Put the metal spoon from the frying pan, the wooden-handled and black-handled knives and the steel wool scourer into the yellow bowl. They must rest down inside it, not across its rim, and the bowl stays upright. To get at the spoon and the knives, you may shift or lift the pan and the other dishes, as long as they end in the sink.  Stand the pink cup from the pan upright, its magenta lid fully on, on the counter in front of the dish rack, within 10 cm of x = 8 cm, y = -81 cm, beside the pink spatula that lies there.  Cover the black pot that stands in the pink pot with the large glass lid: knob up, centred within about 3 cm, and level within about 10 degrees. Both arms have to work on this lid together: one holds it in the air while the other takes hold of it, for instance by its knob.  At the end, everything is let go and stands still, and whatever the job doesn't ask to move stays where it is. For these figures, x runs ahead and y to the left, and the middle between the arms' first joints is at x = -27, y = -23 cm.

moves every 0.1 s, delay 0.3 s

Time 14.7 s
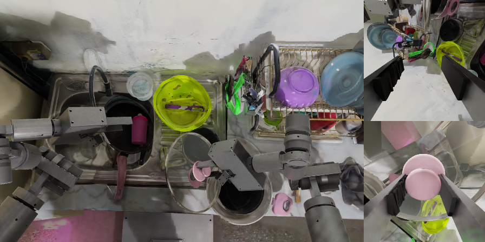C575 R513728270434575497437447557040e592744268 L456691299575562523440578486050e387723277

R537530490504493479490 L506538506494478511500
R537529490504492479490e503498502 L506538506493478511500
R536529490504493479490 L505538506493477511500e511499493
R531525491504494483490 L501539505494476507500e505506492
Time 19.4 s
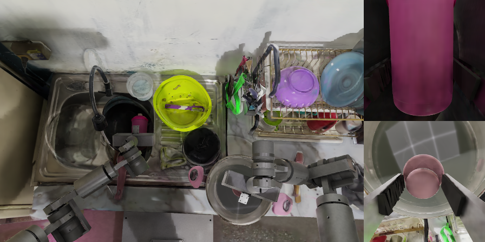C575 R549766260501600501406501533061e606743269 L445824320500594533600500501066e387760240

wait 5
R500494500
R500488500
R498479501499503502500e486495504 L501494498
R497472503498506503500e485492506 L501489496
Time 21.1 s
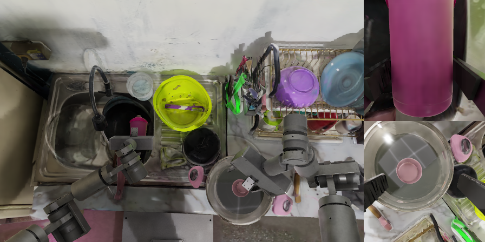C575 R546749266476596489423488563097e607742269 L446807314500594533600500501066e387759240

R498494506495510507500 Le495498507
R499497504496506504500 Le494498508
R499498502498504502500
hold
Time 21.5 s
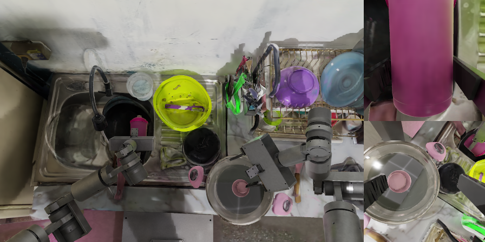C575 R543744271452587488451484586097e614747263 L447803312500594533600499501066e388759241

hold
hold
hold
hold
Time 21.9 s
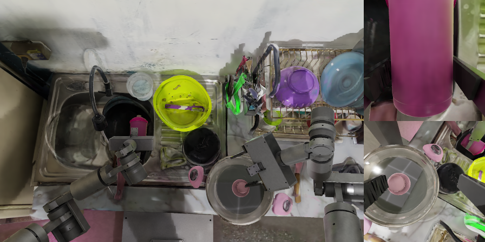C575 R543743272449585488455485588097e615748262 L447803312500594533600500501066e387758242

hold
hold
L503497499503501501490
L506493498505501501490
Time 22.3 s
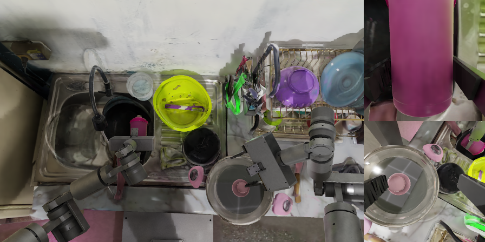C575 R543743272449585488455485588097e615748262 L447803312500594533600500501066e387759242

L512486496510501500490
L517479494516501501490
L522474491520502502490
L527469490523503501490
L527468489524503501490e503502492
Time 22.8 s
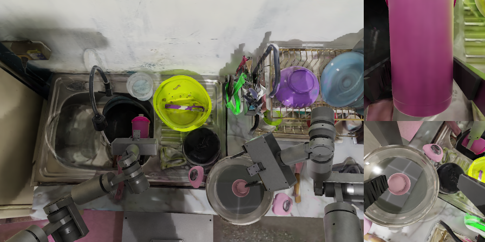C575 R543743272449585488455485588097e615748262 L451797312499589546600501500066e387760239

L527468489524502502490e505499496
L527468490524502502490
L528467490524503501490
R498497502499502501500 L532468489523505499490
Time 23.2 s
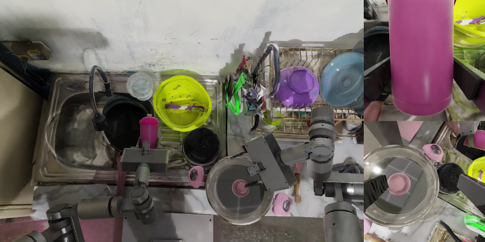C575 R543743272449585488455485588097e615748262 L461785308500570571600502498066e389761235

R495494505498505502500 L535469488521506497490
R491488509495511504500 L537471488518507494490
R487483512492515506500e483500502 L539472488516509491490
R483478516490518507500e479500503 L539472487516510491490
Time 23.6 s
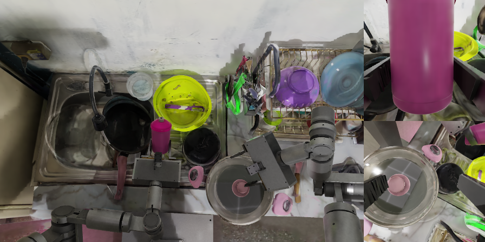C575 R543742273448585489458486590097e614748262 L476768303506535594600503493066e393760232

R480474518488522508500 L540472487516510491490
R480474519488523509500 L540472488515510491490
R480474519488522509500 L539472488515510491490
R483477516489519507500 L534476489513508492490
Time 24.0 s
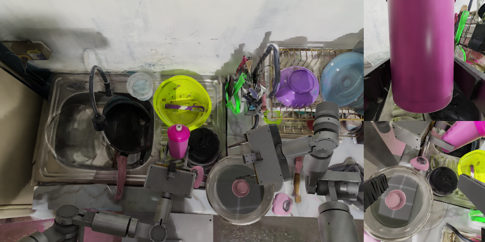C575 R537735278439579492479494598097e608747263 L491757298520511597598494480066e397758233

R485481514491516506500 L528479491511506494490
R490487510495510504500 L519485494508505496490
R494492505497506502500 L512491496505503497490
R497496502498503501500e491500499 L506496498
